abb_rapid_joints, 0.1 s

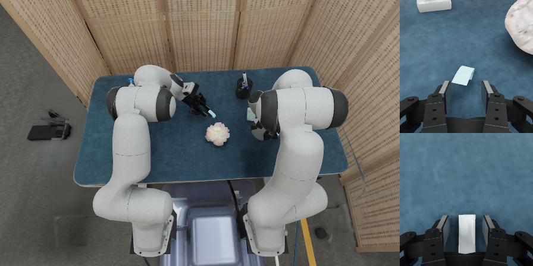R joints 13 21 -20 -141 -50 150 95, 429 -367 26, -7 -49 -87, -99 15 0, 40. L joints -6 45 -3 -99 -54 117 95, 566 4 33, -27 -72 -64, -94 34 0, 36. Camera -148 20 1126, 46 1 -89, 0 -100 -2
T_ROB_R: MoveAbsJ [13.4,21.0,-19.9,-141.5,-50.2,149.7,95.2], vmax, fine, tool0;
T_ROB_R: g_MoveTo 39.5;
T_ROB_L: MoveAbsJ [-5.8,45.0,-3.3,-99.5,-54.5,116.7,94.9], vmax, fine, tool0;
T_ROB_L: g_MoveTo 35.5;

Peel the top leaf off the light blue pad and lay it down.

T_ROB_R: g_MoveTo 39.4;
T_ROB_L: MoveAbsJ [-5.9,45.0,-3.2,-99.5,-54.3,116.9,94.8], vmax, fine, tool0;
T_ROB_L: g_MoveTo 37.2;
